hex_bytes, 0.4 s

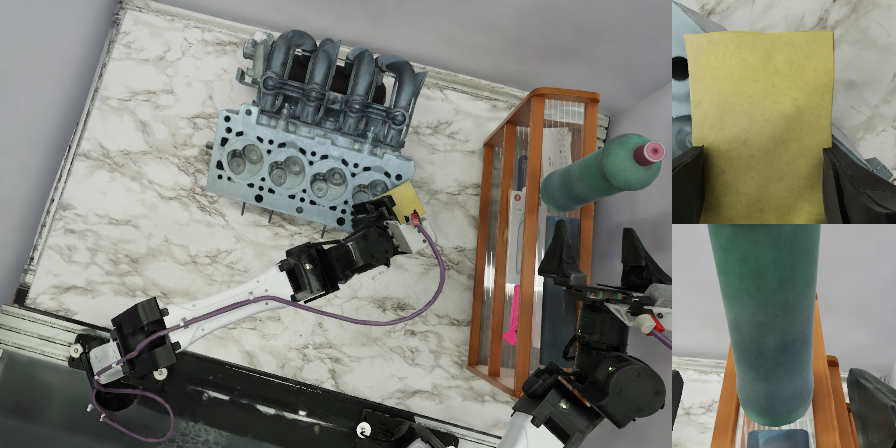R 350 660 78, 10 -14 98, 99 2 -10, 87. L 99 915 148, 65 49 58, 47 34 -82, 57. Camera 1072, 0 99 14, 100 0 0

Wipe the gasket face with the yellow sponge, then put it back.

80080080080080080000077A7B57FA800800800671
